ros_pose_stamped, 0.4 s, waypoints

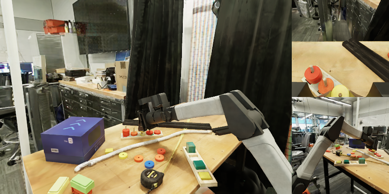R 639 -17 46, 92 -3 -39, -2 -100 1, 32. Camera 67 476 393, 72 -66 -23, -68 -73 -2
pose: {position: {x: 0.6395, y: -0.0170, z: 0.0456}, orientation: {x: 0.835, y: -0.005, z: 0.550, w: 0.012}}
gripper: {position: 0.0323}

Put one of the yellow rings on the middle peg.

pose: {position: {x: 0.6369, y: -0.0173, z: 0.0342}, orientation: {x: 0.842, y: -0.001, z: 0.539, w: 0.010}}
gripper: {position: 0.0451}
